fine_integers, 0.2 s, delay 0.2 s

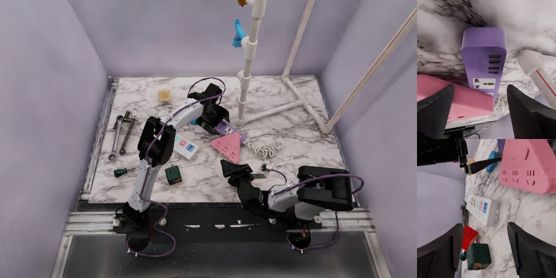R 198 -45 102, 97 19 -12, -3 -42 -91, 57. L 408 -30 61, 22 -31 -92, 69 -62 37, 68. Camera -168 40 952, 50 -1 -87, -1 -100 0
19801,-4536,10236,-16757,8632,-13030,5750,40816,-2963,6105,25251,11083,1090,6833

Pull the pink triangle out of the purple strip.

19801,-4536,10236,-16736,8641,-13020,5829,41460,-3991,4499,25149,11102,1225,6758
